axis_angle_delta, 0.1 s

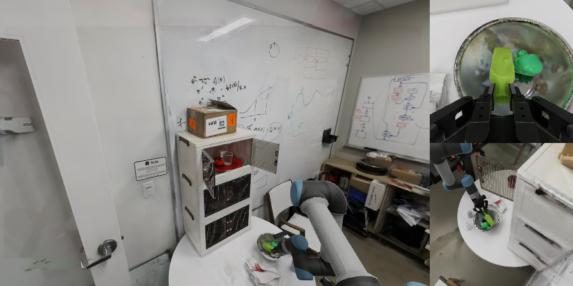R 579 -136 93, 57 -7 -82, -14 -99 -1, 18. Camera 33 616 1107, 83 -47 -31, -50 -87 -1

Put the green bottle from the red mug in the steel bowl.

position: 0.1 -0.1 -0.3; rotation: -0.68 -0.73 0.05 0.2; gripper: 0.0
